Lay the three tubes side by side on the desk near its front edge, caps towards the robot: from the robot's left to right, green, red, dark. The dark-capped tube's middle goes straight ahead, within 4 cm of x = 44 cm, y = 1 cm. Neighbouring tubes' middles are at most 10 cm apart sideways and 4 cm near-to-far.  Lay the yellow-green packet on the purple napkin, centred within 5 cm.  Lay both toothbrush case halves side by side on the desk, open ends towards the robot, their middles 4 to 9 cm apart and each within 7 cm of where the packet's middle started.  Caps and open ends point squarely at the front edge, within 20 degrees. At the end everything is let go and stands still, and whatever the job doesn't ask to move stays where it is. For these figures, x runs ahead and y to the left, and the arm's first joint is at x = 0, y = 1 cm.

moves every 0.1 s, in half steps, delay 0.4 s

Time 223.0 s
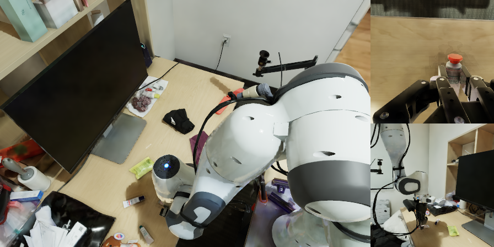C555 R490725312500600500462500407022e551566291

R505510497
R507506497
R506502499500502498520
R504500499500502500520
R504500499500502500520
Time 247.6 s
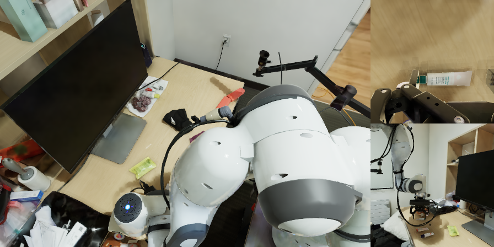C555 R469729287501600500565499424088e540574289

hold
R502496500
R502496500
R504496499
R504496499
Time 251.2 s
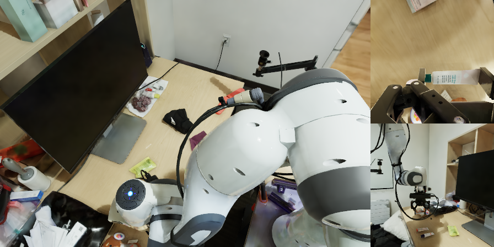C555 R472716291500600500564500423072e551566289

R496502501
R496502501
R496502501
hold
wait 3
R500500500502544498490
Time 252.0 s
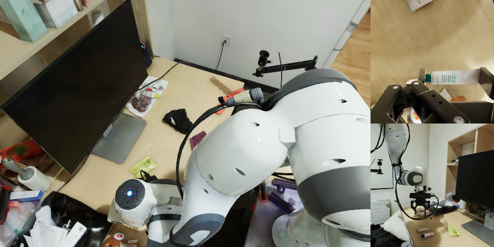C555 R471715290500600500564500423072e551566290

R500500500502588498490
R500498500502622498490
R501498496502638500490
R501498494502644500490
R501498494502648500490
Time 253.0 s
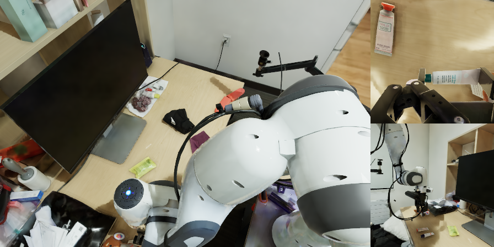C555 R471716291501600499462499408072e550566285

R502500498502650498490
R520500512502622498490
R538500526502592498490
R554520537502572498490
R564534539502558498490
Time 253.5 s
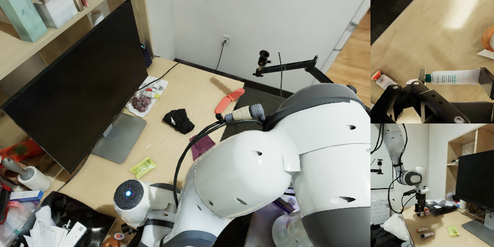C555 R471716291500600499405500470072e550566281

R555536529502544500490
R537542517504534503490
R520544510503528505490
R511542506505524505490
R505540505503520505490
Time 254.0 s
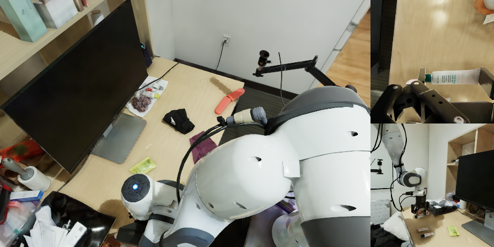C555 R477719295502600498403503523071e550567280

R504528503503514505490
R499522504503510505490
R497518506503508505490
R495518505503506505490
R493520505503506505490
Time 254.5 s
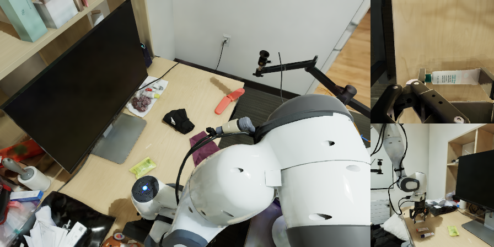C555 R481726297503600498407503537071e546569278

R497516504503504505490
R502510502503504505490
R502504502503504505517
R499502504503504507517
R499500504503504507517
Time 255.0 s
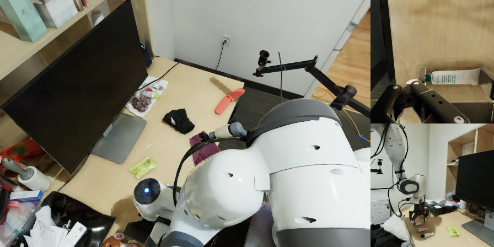C555 R482730297503600499408503539071e543571278

R501500504503502505510
R503500505
R503500505
R504500503
R506500501
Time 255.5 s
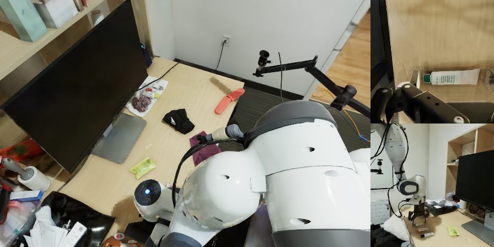C555 R482730297502600499408503539087e542572278

R504500501
hold
hold
hold
hold
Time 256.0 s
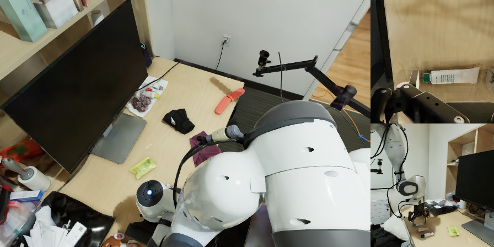C555 R482731297501600500408501540088e542572278

hold
hold
hold
hold
hold
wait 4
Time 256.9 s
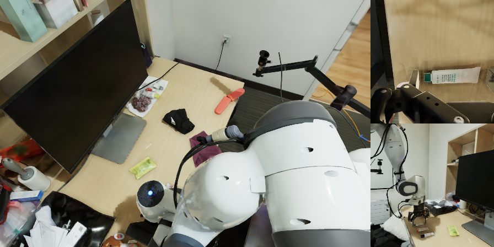C555 R482731297501600500408501540088e543572278

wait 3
R500476498
R500456498
R498424510498506500500
R502400521498512498500
R496408540496516497500
R492426553496518497500
R488450561497518495500
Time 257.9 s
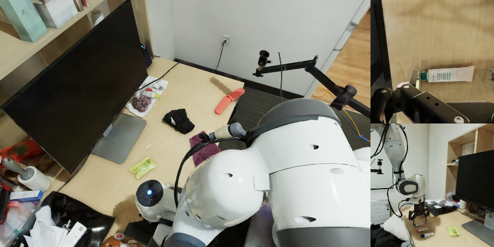C555 R480727298499600501409499541088e545570279

R480478571499516496500
R471496578499516494500
R463508583499516494500
R458516588499516494500
R454522589499516494500
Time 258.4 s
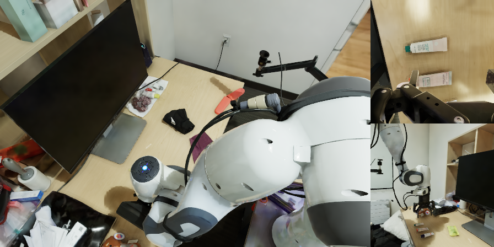C555 R477713309498600500414498550088e553565283

R453526586499516496500
R451528586497516495500
R451528586497514495500
R451528584497514495500
R460524557497508495500
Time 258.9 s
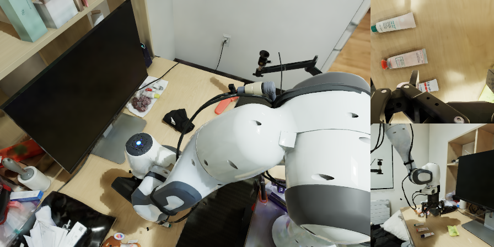C555 R472712324498600501420498559088e550567286

R462524548497508495500
R464522540496506497500
R466520538496508497500
R468520537496508497500
R474520530496506497500
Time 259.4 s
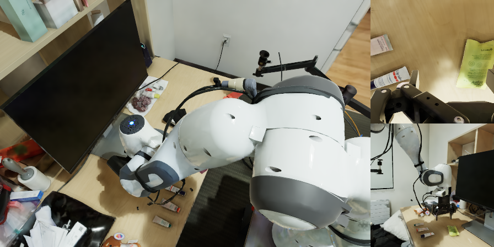C555 R466713340499600501427498568088e542573291

R475520522494506497500
R478518516494508497500
R479518514496508497500
R479518514496508497500
R479518514496508497500
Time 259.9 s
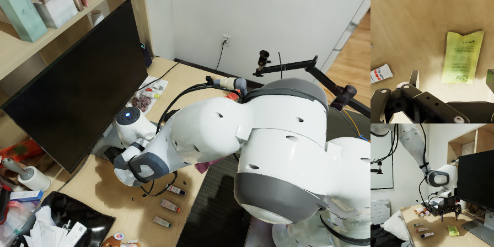C555 R463714346499600501430498572088e539576293

R479518512496508497500
R482516509496506497500
R485516501496504497500
R486516497496504497500
R489516496494502497500
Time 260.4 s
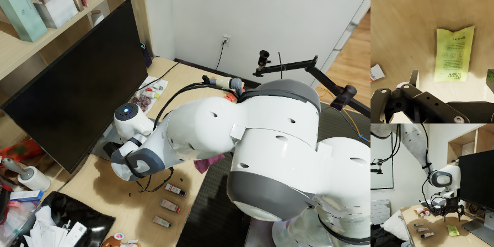C555 R461714350499600501434498575088e537578294

R489514494
R490514498
R492510498
R496506499
hold
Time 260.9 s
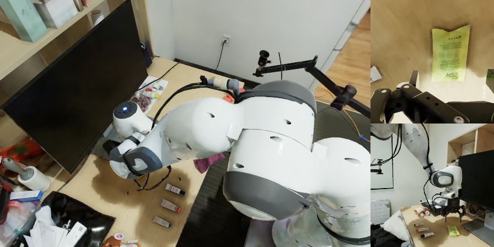C555 R460715351499600500436499577088e536579294

hold
R500496498
R502496498
R502496498
R502498498
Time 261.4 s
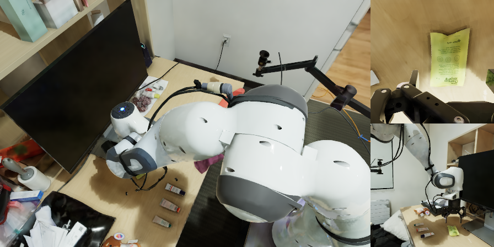C555 R459717351500600499436501577088e534581294

R502498498
R503498496
R503498496
R503498496
R503498496
R503498496
R503498496
R502498498
R502498498
R502498498
R502498498
R498514498
R494530499
R492548500
R489566502
R488574508
R485576515
R482566521506500503500
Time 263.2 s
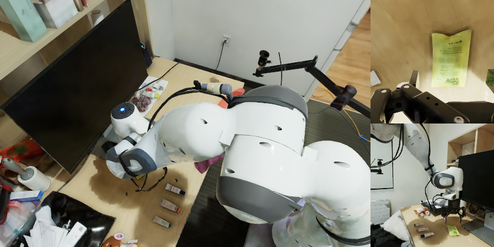C555 R459718350501600498436502576088e533582294

R479556524506500503500
R475540524505500505500
R475528522505498505500
R476522520503498505500
R476518518503500505500
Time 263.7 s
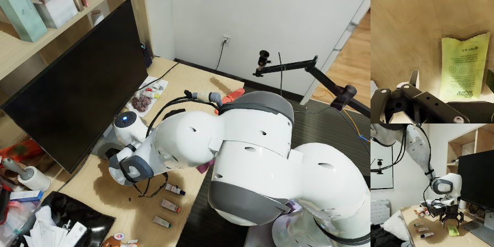C555 R461727348502600498436503577088e530586294

R478518518503500505460
R480520519503500505460
R482518517504500503460
R489516512502500502460
R493510505502500500460
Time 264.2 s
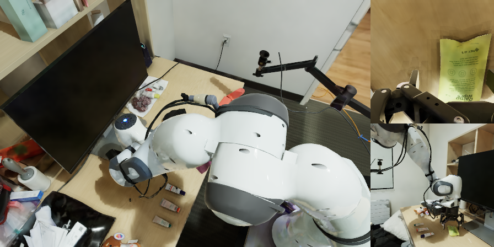C555 R460729349502600498436503576087e529587294

R498508502502500500460
R500508500502500500460
R500508500502500500460
R500506500
R502506500
